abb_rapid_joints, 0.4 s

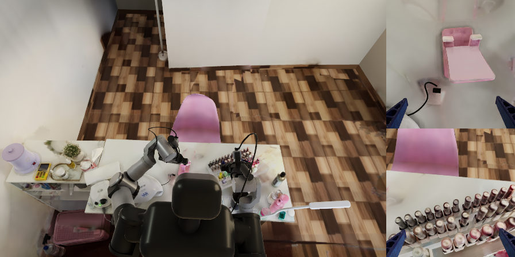R joints -10 -8 -7 -138 -15 87 -93, 435 -227 190, 79 11 -61, 14 -99 0, 103. L joints -53 34 -28 -102 51 103 46, 424 96 156, 24 -16 -96, -17 -98 12, 99. Camera -166 -20 1392, 56 2 -83, 4 -100 0
T_ROB_R: MoveAbsJ [-9.8,-7.9,-7.0,-137.6,-14.7,87.4,-92.7], vmax, fine, tool0;
T_ROB_R: g_MoveTo 103.4;
T_ROB_L: MoveAbsJ [-53.3,33.7,-27.7,-102.0,50.7,103.3,46.4], vmax, fine, tool0;
T_ROB_L: g_MoveTo 99.3;

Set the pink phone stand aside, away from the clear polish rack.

T_ROB_L: MoveAbsJ [-67.0,27.0,-39.2,-84.8,51.4,103.5,42.0], vmax, fine, tool0;
T_ROB_L: g_MoveTo 98.6;
